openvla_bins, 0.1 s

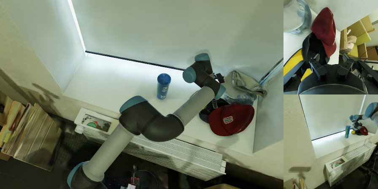R 422 52 1239, 35 87 35, -12 41 -90, 85. Camera 1257, 0 -46 -89

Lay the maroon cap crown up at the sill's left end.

128 129 129 128 128 128 243
